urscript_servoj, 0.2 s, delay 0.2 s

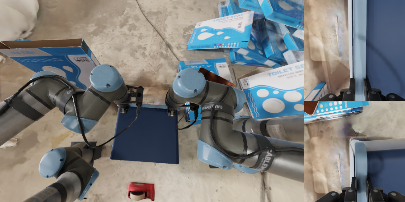R joints -16 -79 -117 -72 86 -192, 256 -99 410, 6 -1 -100, -100 8 -6, 16. L joints -123 -78 -118 -71 93 60, 271 122 411, 6 0 -100, -100 7 -6, 16. Camera 95 -2 968, 33 -1 -94, -1 -100 0
servoj([-0.2760, -1.3780, -2.0426, -1.2557, 1.5030, -3.3504]) # right
rq_move(207) # right
servoj([-2.1553, -1.3673, -2.0542, -1.2397, 1.6286, 1.0553]) # left
rq_move(208) # left

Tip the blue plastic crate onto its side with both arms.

servoj([-0.3406, -1.4243, -2.0379, -1.2144, 1.5309, -3.4148]) # right
rq_move(255) # right
servoj([-2.1258, -1.4250, -2.0376, -1.2190, 1.6178, 1.0845]) # left
rq_move(255) # left
